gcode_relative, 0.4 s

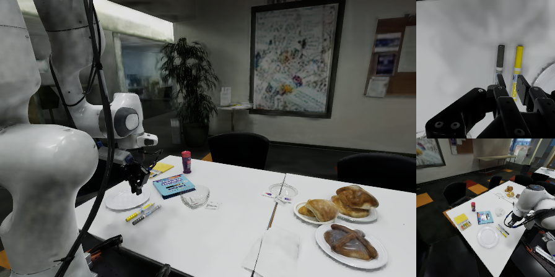R 327 172 130, -3 0 -100, -4 100 0, 22. Camera -106 -463 529, 78 56 -28, 58 -82 -3

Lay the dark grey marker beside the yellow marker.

M2
